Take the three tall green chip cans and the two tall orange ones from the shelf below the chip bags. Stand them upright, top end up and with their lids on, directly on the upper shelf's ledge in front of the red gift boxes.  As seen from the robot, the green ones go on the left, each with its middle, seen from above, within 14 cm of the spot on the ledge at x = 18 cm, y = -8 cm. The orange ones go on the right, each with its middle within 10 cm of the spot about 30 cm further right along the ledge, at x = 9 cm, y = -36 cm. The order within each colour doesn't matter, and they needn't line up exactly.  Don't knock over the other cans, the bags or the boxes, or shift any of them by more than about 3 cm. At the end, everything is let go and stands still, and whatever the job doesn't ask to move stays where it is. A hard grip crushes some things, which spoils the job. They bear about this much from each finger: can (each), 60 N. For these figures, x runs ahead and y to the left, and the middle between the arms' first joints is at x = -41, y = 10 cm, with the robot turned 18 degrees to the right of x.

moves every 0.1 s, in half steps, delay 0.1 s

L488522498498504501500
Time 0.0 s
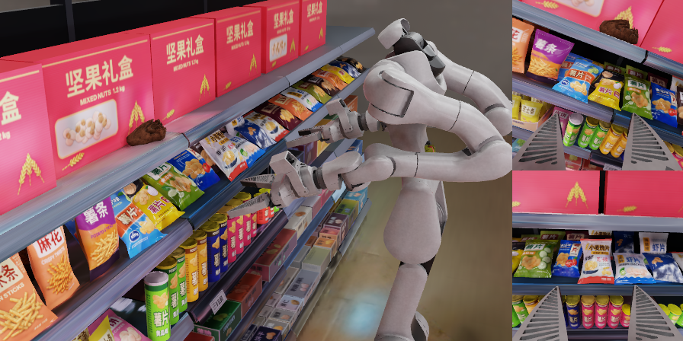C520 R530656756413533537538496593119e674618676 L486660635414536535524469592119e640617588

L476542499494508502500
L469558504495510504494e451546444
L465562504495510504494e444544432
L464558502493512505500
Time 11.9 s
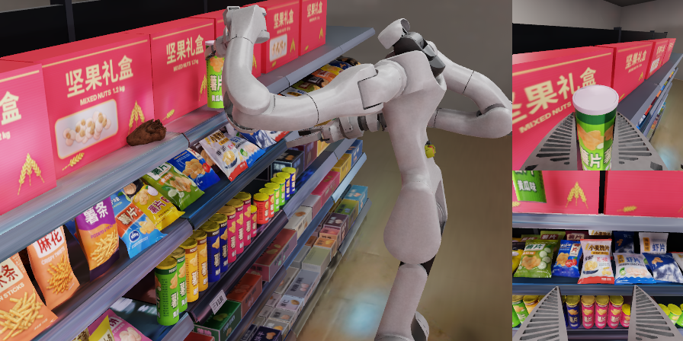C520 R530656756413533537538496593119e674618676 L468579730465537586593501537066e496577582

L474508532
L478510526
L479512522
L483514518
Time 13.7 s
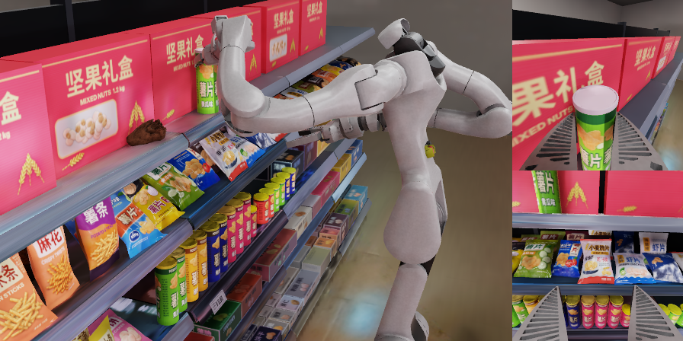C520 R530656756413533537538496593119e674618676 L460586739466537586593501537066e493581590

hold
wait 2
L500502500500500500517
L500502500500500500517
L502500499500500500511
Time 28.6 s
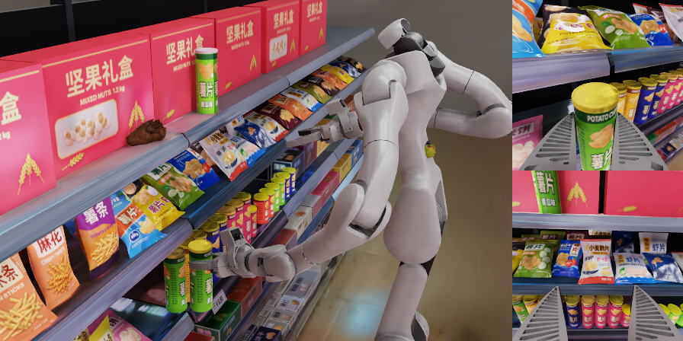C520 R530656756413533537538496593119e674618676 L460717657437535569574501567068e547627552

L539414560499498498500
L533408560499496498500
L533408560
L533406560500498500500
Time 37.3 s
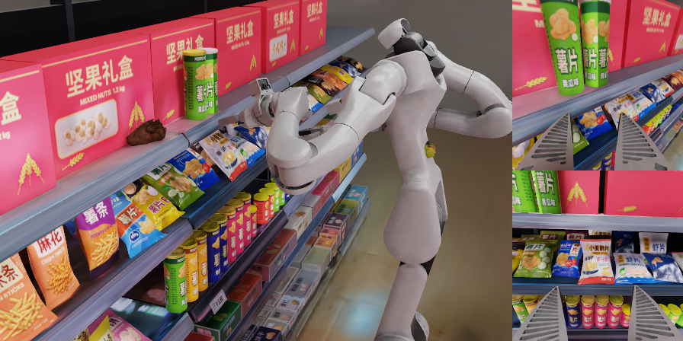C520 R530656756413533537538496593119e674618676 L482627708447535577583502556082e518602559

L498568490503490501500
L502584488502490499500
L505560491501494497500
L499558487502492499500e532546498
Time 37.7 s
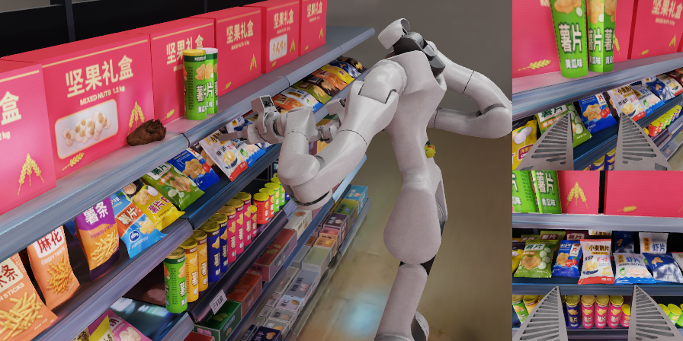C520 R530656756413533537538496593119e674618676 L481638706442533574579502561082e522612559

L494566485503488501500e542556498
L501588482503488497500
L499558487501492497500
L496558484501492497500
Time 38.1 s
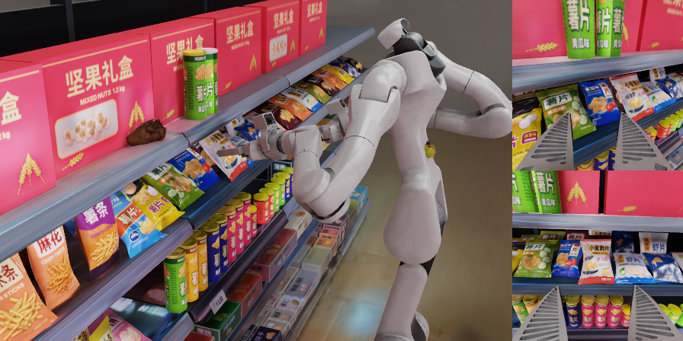C520 R530656756413533537538496593119e674618676 L480649703436531570574501567082e529621558

L489564479503490501500e544540497
L492580475502490499500e554544495
L500562483499492498500
L498558479
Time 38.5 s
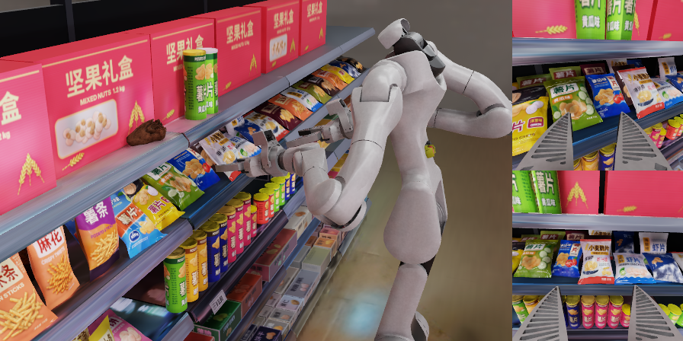C520 R530656756413533537538496593119e674618676 L478660700431529567570501571082e536626558

L489562472499500498500
L488578466
L490554476496502500500
L491552473
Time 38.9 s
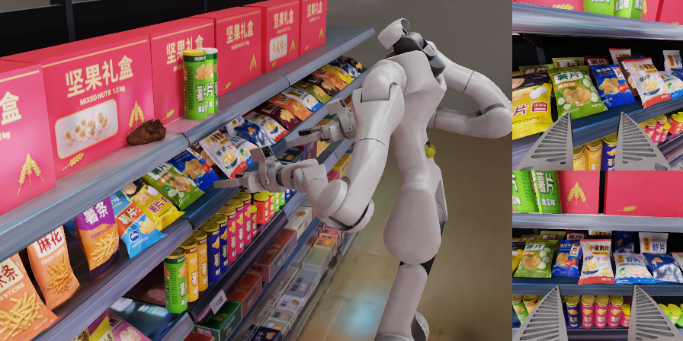C520 R530656756413533537538496593119e674618676 L476671695431530567570500572082e539626556

L487560469497502497500e516494487
L484572461e519498488
L493552473
L492548471
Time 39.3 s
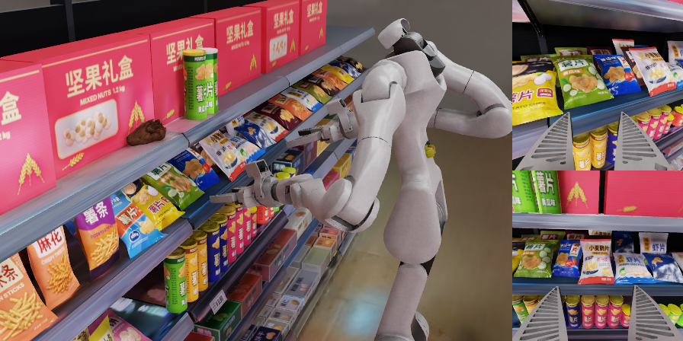C520 R530656756413533537538496593119e674618676 L474680691433531567570500571082e541625554

L488556464497502499500
L485570457
L488548470
L490548470496502500500
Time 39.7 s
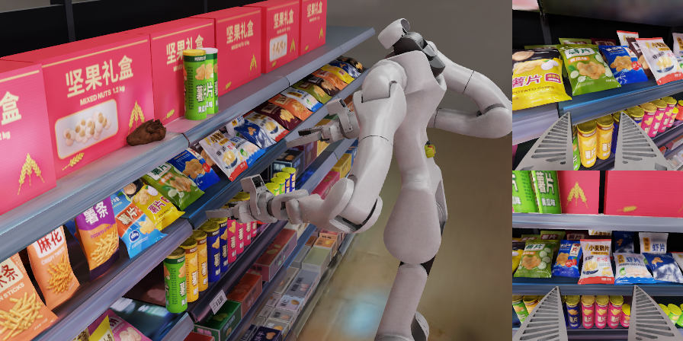C520 R530656756413533537538496593119e674618676 L471691684433532567571500571082e542624553

L488556464
L484566455495502498500
L490546470
L489546472e515512500
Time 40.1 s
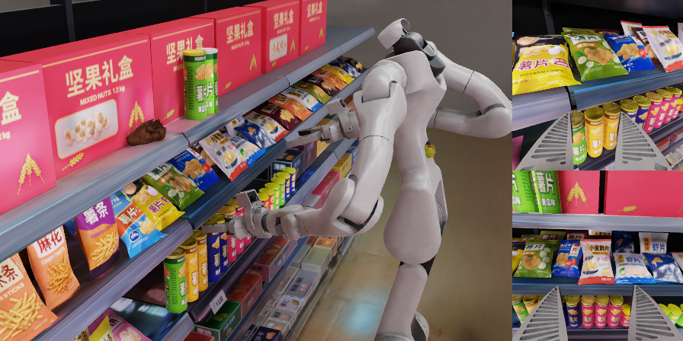C520 R530656756413533537538496593119e674618676 L468700678434533567572501570082e543624553

L486558465e517518504
L485568458497502497500
L491546473
L484544481
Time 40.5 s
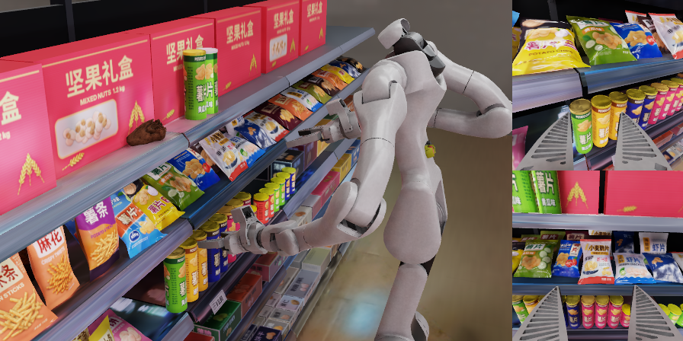C520 R530656756413533537538496593119e674618676 L465710671435535567572501569082e544627554

L479560480
L471568477497500499500
L481542486
L477542496
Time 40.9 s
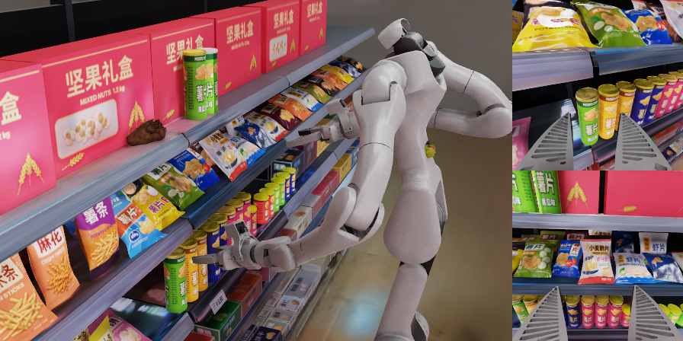C520 R530656756413533537538496593119e674618676 L461721667435536567572501569082e544632558

L473554502
L469554504e500542543
L474542506e501536539
L489526505
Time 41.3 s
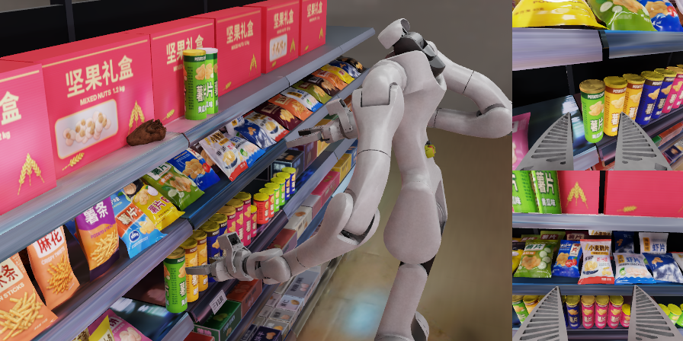C520 R530656756413533537538496593119e674618676 L456729667435537567572501569082e544637563

L490520506
L490522506
L490524506
L492520507
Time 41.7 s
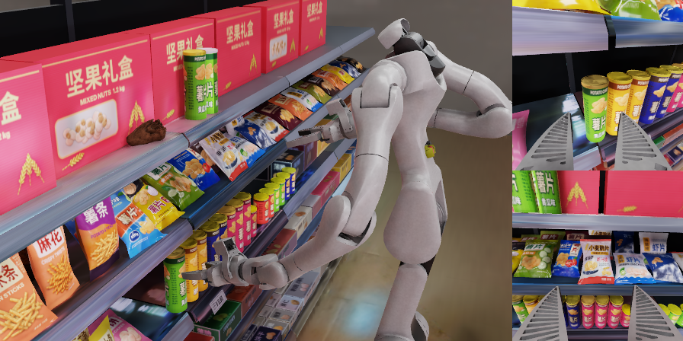C520 R530656756413533537538496593119e674618676 L453734668435536567572501569082e543641568

L494516507
L495514504
L497514503
L500514504
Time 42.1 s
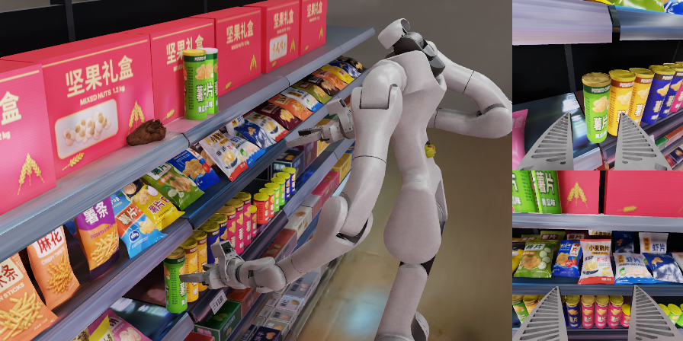C520 R530656756413533537538496593119e674618676 L451737668435536567572501570082e542643571

L500514504
L499512503
L501508502
L503506503
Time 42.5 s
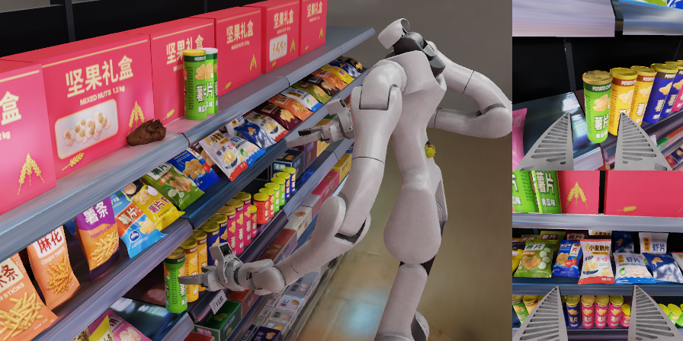C520 R530656756413533537538496593119e674618676 L450738669435536567572501570082e541644573

L505506502
L505506502
L505506502
L507506501
L504504500
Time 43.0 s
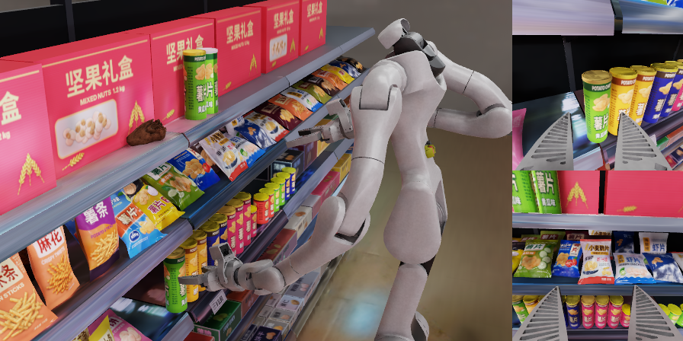C520 R530656756413533537538496593119e674618676 L450739669435536567572501569082e541644574

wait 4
L482500518
L464500538
L449498551
L449496551
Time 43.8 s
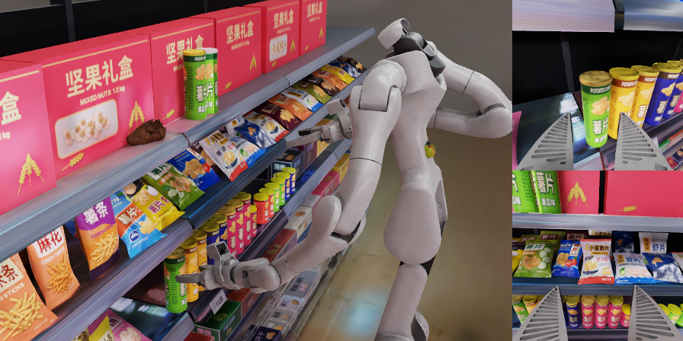C520 R530656756413533537538496593119e674618676 L446740674436537567572501569082e539645578

L461496537
L470496532
L473500528
L477498522
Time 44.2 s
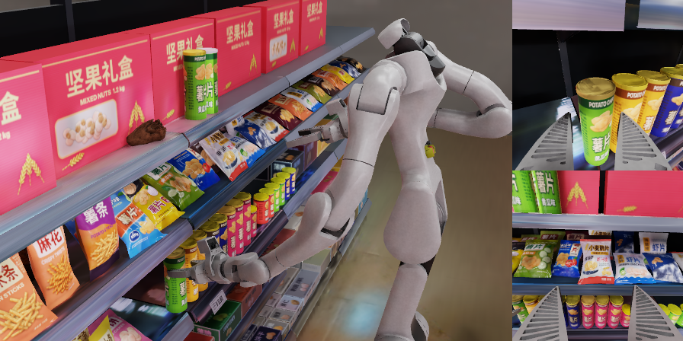C520 R530656756413533537538496593119e674618676 L440739680435536567572501569082e534646585

L482498518
L484500515
L486502514
L487502512
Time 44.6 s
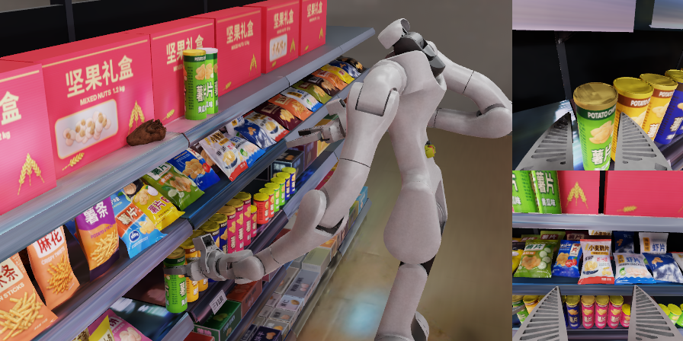C520 R530656756413533537538496593119e674618676 L436739684435536567572501569082e531646589

L492498507500502500495
L497496503500502500495
L498498501500500500490
L497498499500500500490
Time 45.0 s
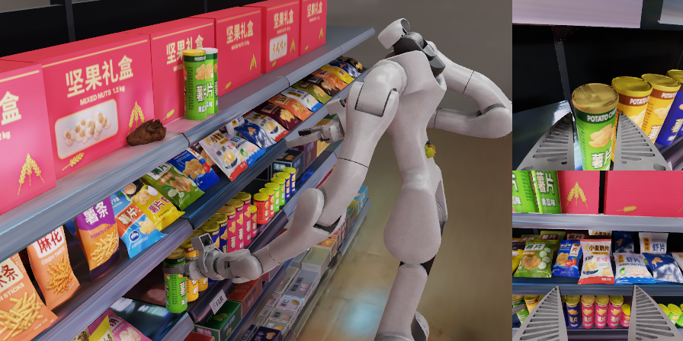C520 R530656756413533537538496593119e674618676 L435739685436537568573501568075e530646591

L497498499500500500490
L497500499500500500490
L497500499500500500490
L498500501500500500495
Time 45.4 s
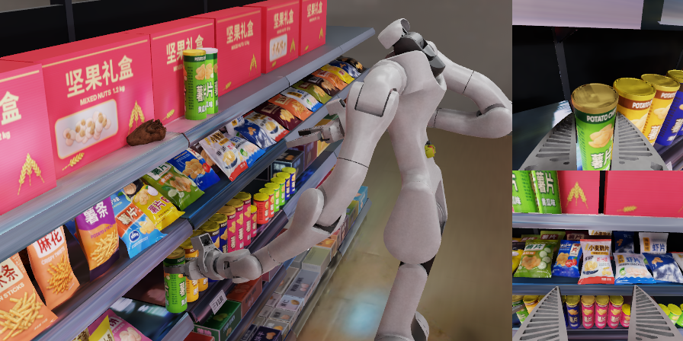C520 R530656756413533537538496593119e674618676 L435739685436537568573501568067e530646591

L500500500500500500495
L500490500500500500495
L500480500500498500505
L499484498
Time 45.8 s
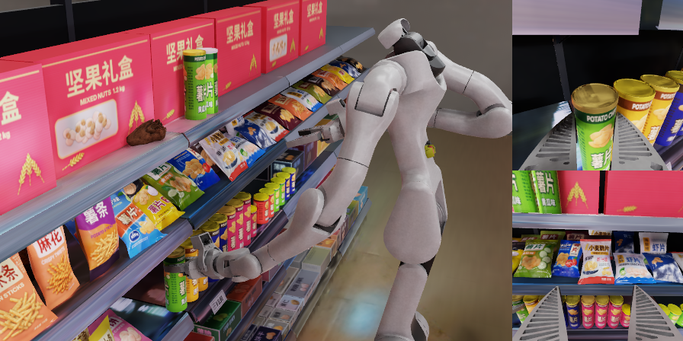C520 R530656756413533537538496593119e674618676 L435738686436537568573501568067e530646590

L499494498
hold
hold
L497498497
L497498497
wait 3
L518498480
L536496462
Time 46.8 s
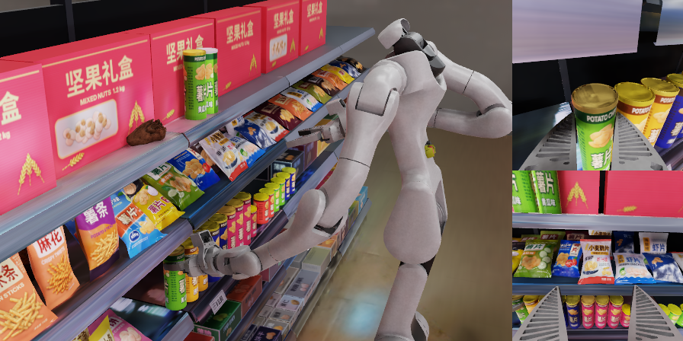C520 R530656756413533537538496593119e674618676 L435736685436537567572501569067e532645587

L553500450500502500500
L561500449
L562496451
L568492460499504498500
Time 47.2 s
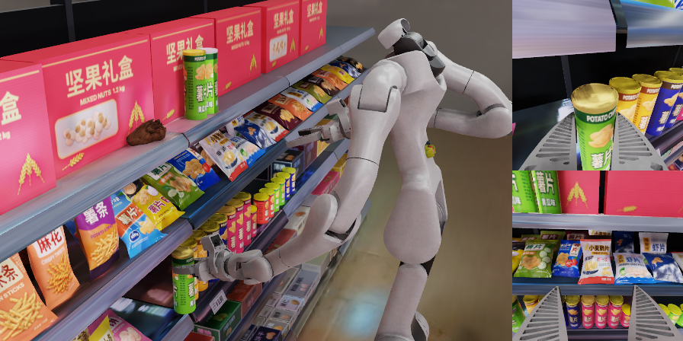C520 R530656756413533537538496593119e674618676 L445735676436536568573501568067e538644576

L571488467
L572486469500506500500
L547494479
L552468490500504500500e530478457
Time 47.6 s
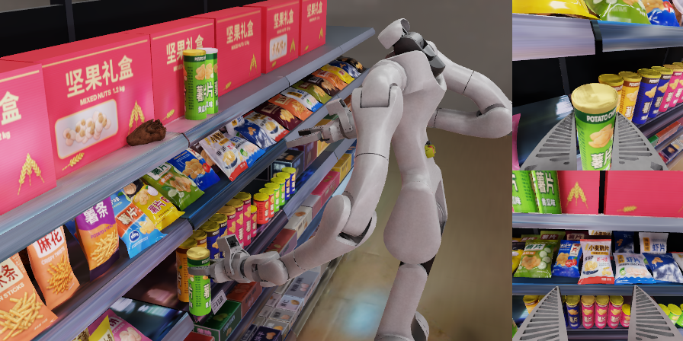C520 R530656756413533537538496593119e674618676 L456732671438536569575500567067e543640567

L568438498500504500500e536460440
L573426520497506499500
L553420535
L532406547
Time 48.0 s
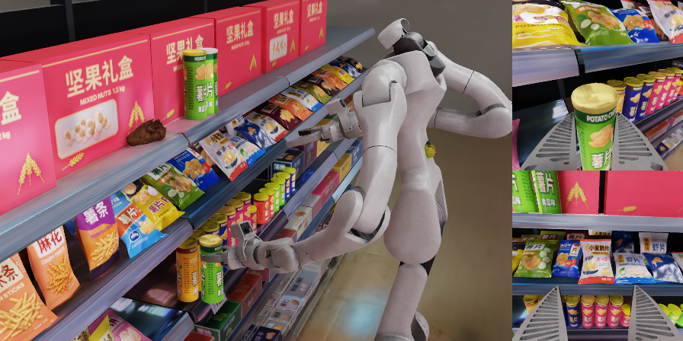C520 R530656756413533537538496593119e674618676 L466721671439536571576501565067e548634557

L531406550
L527404551
L527402550e501480487
L525402550e503486490
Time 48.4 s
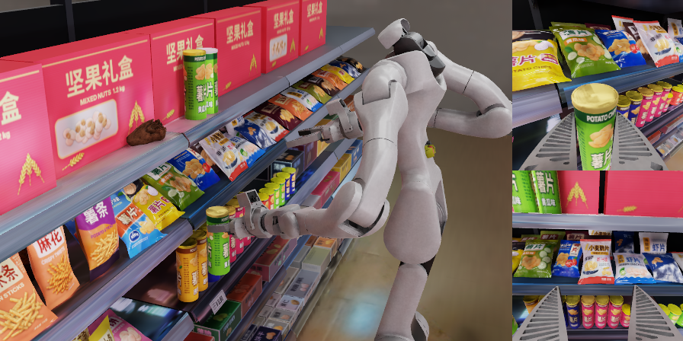C520 R530656756413533537538496593119e674618676 L471702681439536571576501565067e546626552

L529406551
L525400550500504500500
L519394546
L515392542
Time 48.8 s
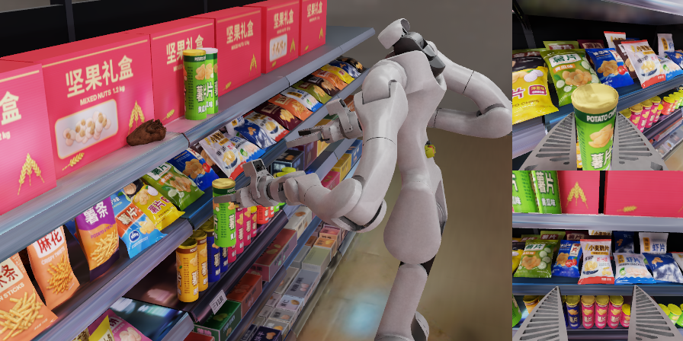C520 R530656756413533537538496593119e674618676 L476679691440537571577500564067e545624551

L513390538e488514513
L510384535e488518518
L511386532503504501500
L505380528503508501500
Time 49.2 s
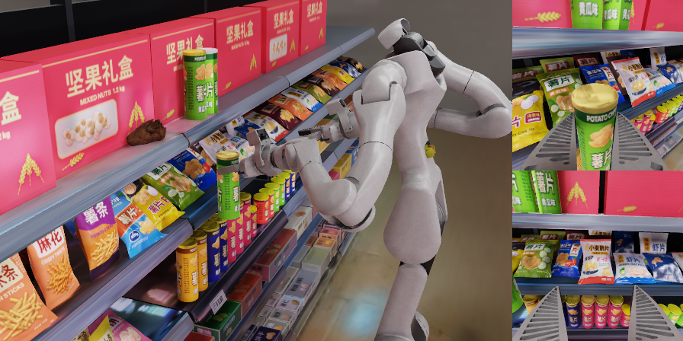C520 R530656756413533537538496593119e674618676 L479658698441538572577500563067e541624554

L503378523501510502500
L499376518500510504500e451502533
L495374515500510506500e443496536
L494374511502510506500
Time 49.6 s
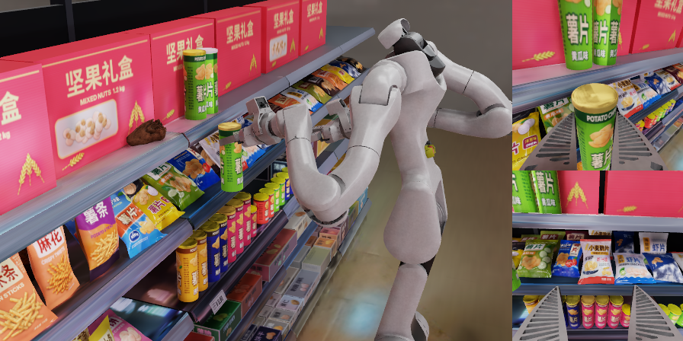C520 R530656756413533537538496593119e674618676 L481636702447538575582499558067e532623558

L487372505502508506500
L480374498502506506500
L478372494500506506500e450384484
L480376493500508504500e464368476
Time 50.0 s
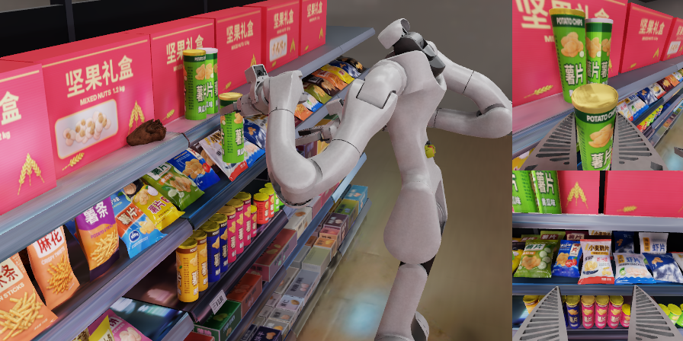C520 R530656756413533537538496593119e674618676 L482616703452537579585499552067e521615561

L475370491500506504500
L475370493502506504500
L477366492502508506500e491400493
L451388485502502506500e497420493
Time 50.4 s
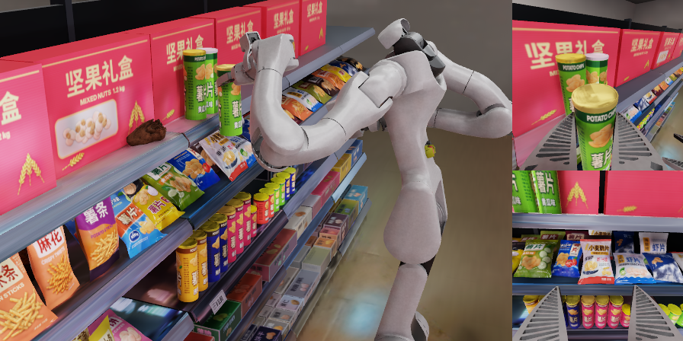C520 R530656756413533537538496593119e674618676 L480591702459538583589499545067e514591559

L420406472502494506500
L417452476502492504500
L419482481501490502500
L426504487500492500500
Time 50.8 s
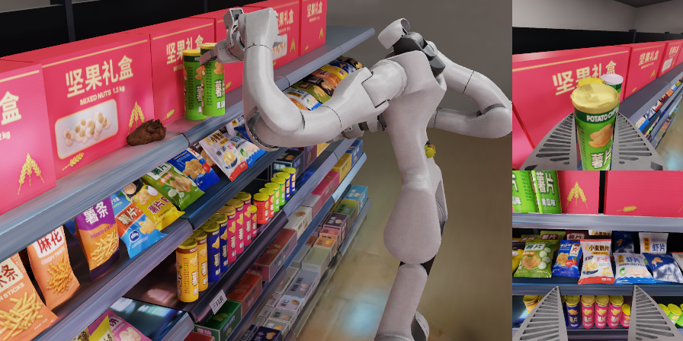C520 R530656756413533537538496593119e674618676 L468577698456536582588501547067e513581559

L452502494
L456508509e489500511
L445512518e482500518
L443504519
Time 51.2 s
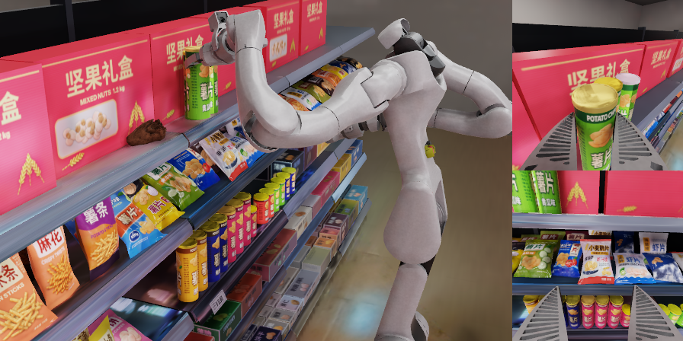C520 R530656756413533537538496593119e674618676 L455580698453537580587501550067e511583561

L461502516
L471508514
L475512512e495496504
L479516513e498492501
